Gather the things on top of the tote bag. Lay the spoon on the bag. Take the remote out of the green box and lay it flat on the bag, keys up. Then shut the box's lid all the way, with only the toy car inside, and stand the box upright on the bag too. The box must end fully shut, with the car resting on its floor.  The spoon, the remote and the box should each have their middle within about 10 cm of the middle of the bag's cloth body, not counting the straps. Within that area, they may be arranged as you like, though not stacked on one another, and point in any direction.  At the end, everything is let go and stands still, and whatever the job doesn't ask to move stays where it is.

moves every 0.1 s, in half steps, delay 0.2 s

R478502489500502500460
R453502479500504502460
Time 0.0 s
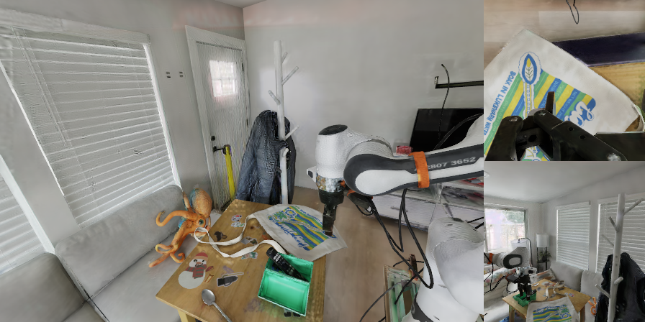C521 R565620385510599508450512414087e660539317

R429504468498506502460
R409502459497506503460
R399500457495508503463
R395500458495508503473
R395500458495508503482
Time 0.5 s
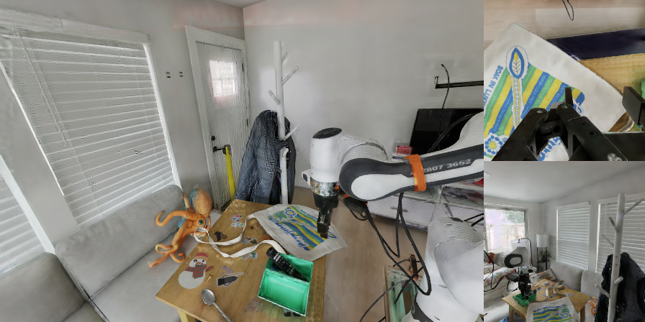C521 R556621381509599509448512415046e656537319

R395500458495508503492
R395500456495510505500
R395500456495510505500
R395500456495510505500
R395500456495510503500
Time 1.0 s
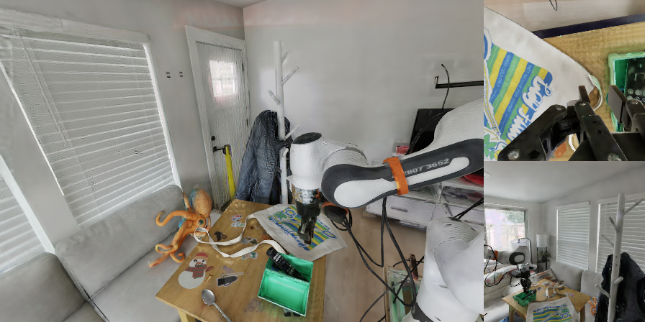C521 R540621374507599507445510417028e645532325

R394500454493508503500
R394502454493508503500
R394502454493510503500
R394502454493510505500
R394502454493510505500
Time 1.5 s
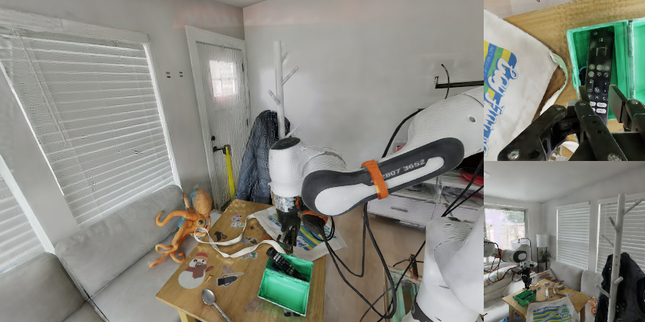C521 R524622367506600506442508419028e634529330

R394502452493510505500
R396502452493510503500
R396502452495510503500
R394502454495508503500
R395502458495508503500
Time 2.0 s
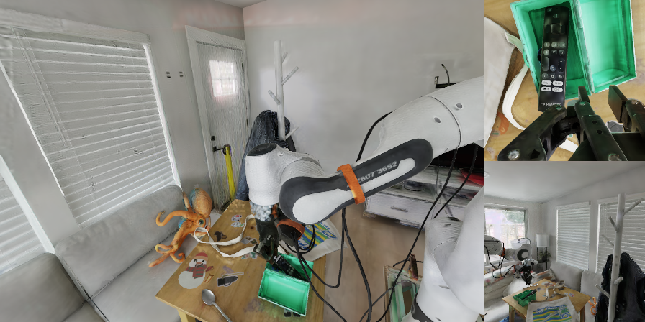C521 R508623359504600503438505421028e621529335

R394504462497508503500
R395504464500508502500
R395508464500508502500
R397510465500508502500
R420508474500508502500
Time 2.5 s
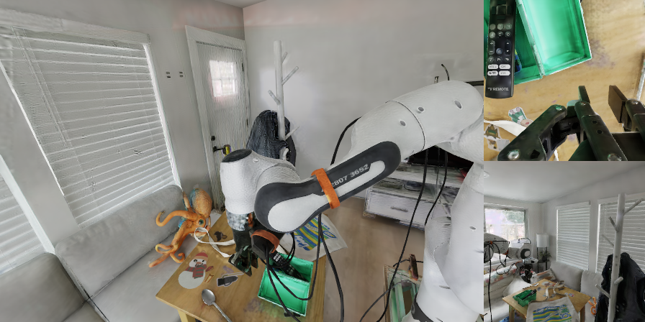C521 R493623352502600501436502423028e610530340

R427508480500506502500
R434508483502506502500
R438506482502506502500
R446504484
R452504485
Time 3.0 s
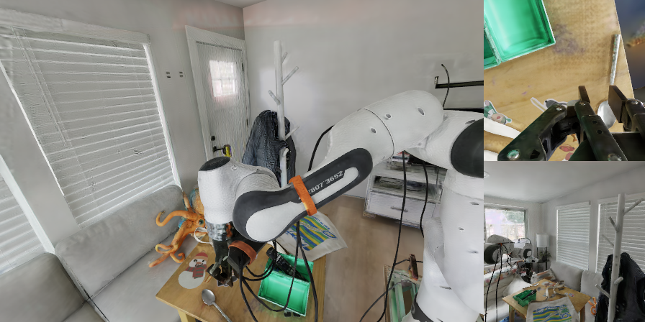C521 R480626346501600499433500425028e598533344

R459504489
R465504492
R467502493502504500500
R469502493
R471502493
